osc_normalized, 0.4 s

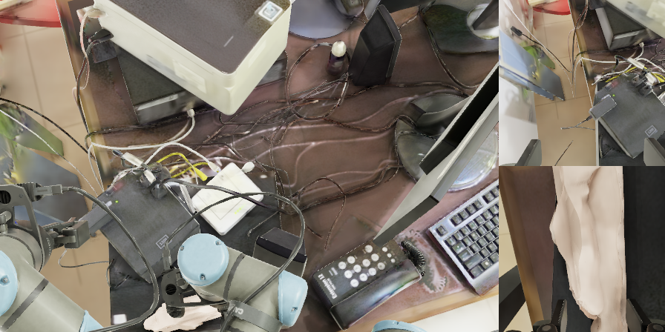R 281 2 137, -4 -7 -100, 100 5 -4, 55. L 379 261 428, 47 -1 -88, -3 -100 0, 88. Camera 62 -8 1461, 34 -5 -94, -14 -99 0

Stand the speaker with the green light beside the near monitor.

[0.019, -0.001, 0.281, -0.003, 0.005, -0.019, -0.25, 0.000, 0.000, 0.000, 0.000, 0.000, 0.000, -1.00]
